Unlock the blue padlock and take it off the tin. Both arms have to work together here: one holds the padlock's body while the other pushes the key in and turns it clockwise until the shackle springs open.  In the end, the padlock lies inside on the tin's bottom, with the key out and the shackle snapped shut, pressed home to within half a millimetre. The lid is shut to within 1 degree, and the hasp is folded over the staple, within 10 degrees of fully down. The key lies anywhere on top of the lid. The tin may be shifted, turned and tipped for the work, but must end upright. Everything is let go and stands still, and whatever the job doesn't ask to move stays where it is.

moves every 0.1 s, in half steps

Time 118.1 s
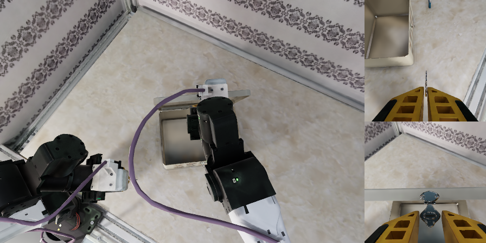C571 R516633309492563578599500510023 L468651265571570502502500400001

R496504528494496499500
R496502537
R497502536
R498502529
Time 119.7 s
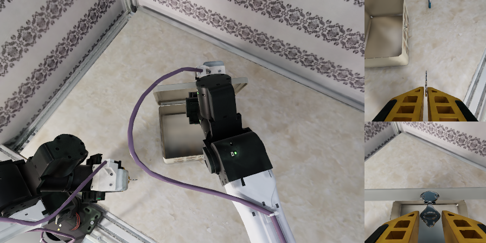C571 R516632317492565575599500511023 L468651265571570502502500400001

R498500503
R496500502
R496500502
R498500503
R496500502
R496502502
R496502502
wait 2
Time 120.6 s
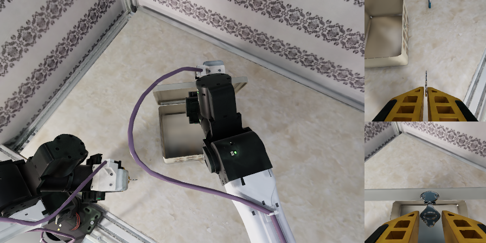C571 R516632317491565575599500512023 L468651265571570502502500400001

hold
hold
R500502500500500500515
R500502500500500500515
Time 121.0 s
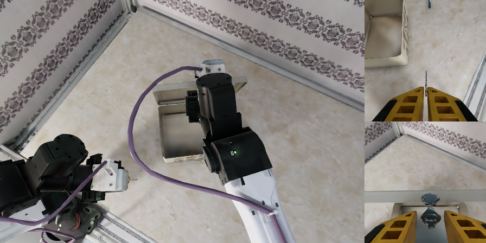C571 R515631318490563577599500512033 L468651265571570502502500400001

R502506497497500498509
R504512490493502496500
R505514492492502497500
R506514490492502497500
R508514491493502496507
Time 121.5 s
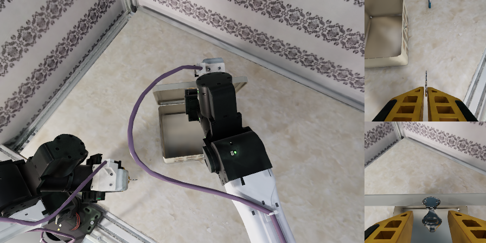C571 R515630318490563577599500512039 L468651265571570502502500400001

R504514490493502496507
R503512492495500497500
R505508496
R504506498
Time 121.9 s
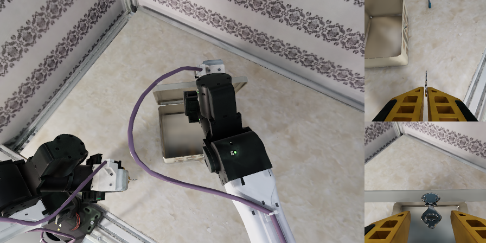C571 R515632317490564576599500512044 L468651265571570502502500400001

R504504498
R505502470
R509504440
R514496414
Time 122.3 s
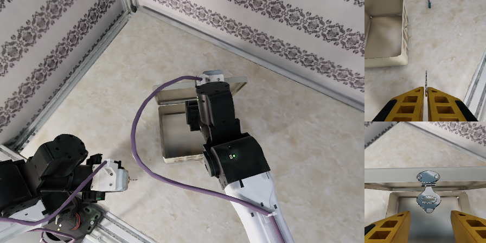C571 R517640311492571570599499512044 L468651265571570502502500400001

R508456439512502503500
R510434450525500506500
R518446448526500507500
R529474435518498504500
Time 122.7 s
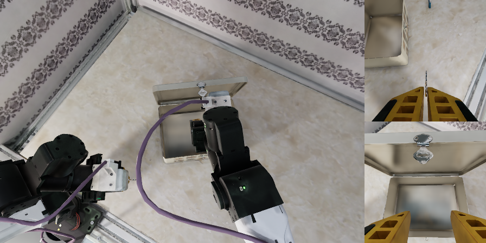C571 R520639300492570571599498513044 L468651265571570502502500400001

R539480444520496506500
R546480456525494506500
R557488458526492507500
R535478477525490506500
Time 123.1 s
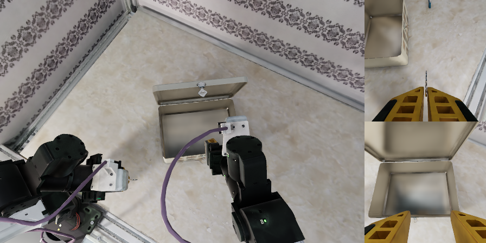C571 R528643290493569572599498512044 L468651265571570502502500400001

R530476479526486507500
R529478476526484507500
R540492459525482506500
R529480473525486506500
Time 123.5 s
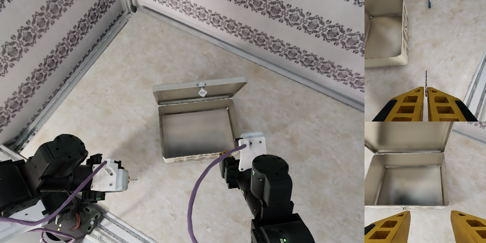C571 R538648283490567574599500513044 L468651265571570502502500400001

R526478476526484504500
R529482473528482504500
R540494459527482503500
R528486470524484503500
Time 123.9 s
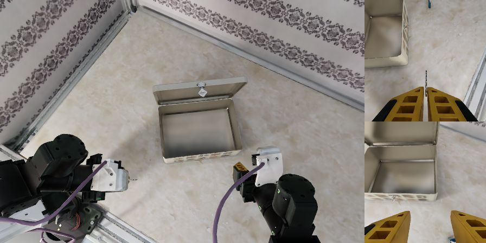C571 R546651277487564576599501515044 L468651265571570502502500400001

R523482474525482501500
R527486472527480503500
R539500456525480501500
R542510455526482500500
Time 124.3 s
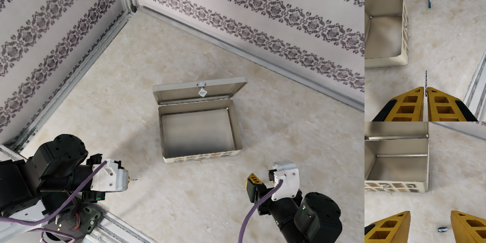C571 R555656270485561578598502517044 L468651265571570502502500400001

R532514464529478499500
R516508475529478499500
R511516483529478499500
R506522490532478498500
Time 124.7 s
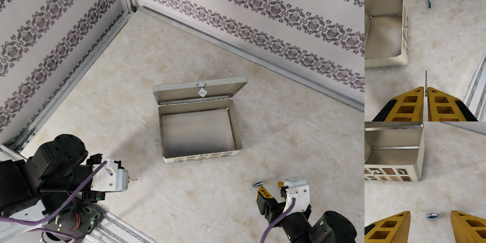C571 R561663264481557580598504521044 L468651265571570502502500400001

R498514496528480496500
R495528504527484498500
R488526511528486496500
R489532510527488498500
